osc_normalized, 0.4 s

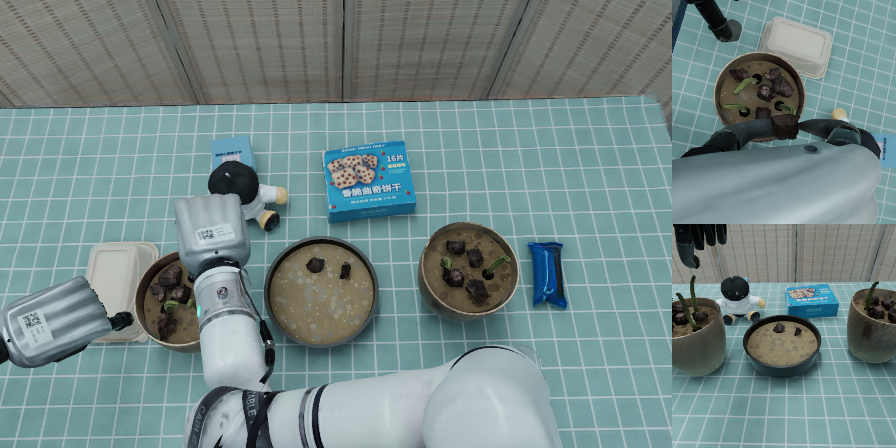R 448 171 236, 0 43 -90, 97 22 11, 18, tips 2 106 117, -9 126 142, -13 84 77, -31 89 70, -47 89 61. L 349 306 189, 0 0 -100, 50 -87 0, 34, tips -2 92 127, 15 123 152, 17 85 87, 30 82 75, 47 84 65. Camera 220 -23 861, 39 0 -92, -3 -100 -1

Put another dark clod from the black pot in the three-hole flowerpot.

[0.006, 0.014, -0.274, 0.018, -0.007, 0.011, 1.00, 0.006, 0.019, -0.041, 0.000, 0.000, 0.000, 0.000, 0.000, 0.000, 0.000, 0.000, 0.000, 0.000, 0.000, 0.000, 0.000, 0.000, 0.000, 0.000, 0.000, 0.000, 0.19, 0.000, 0.000, 0.000, 0.000, 0.000, 0.000, 0.000, 0.000, 0.000, 0.000, 0.000, 0.000, 0.000, 0.000, 0.000]
